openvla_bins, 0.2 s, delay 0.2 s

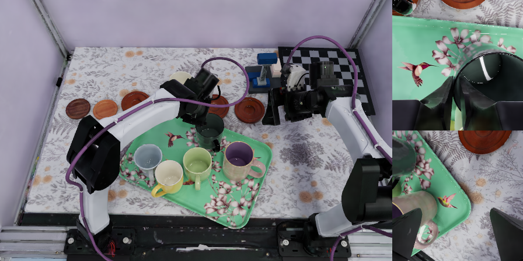R 241 -40 937, -48 1 88, 86 -18 47, 89. L 6 -30 983, 19 5 98, 94 29 -19, 7. Camera 948, -2 -51 -86

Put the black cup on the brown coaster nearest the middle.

128 128 128 128 128 128 255 115 114 121 128 130 129 0
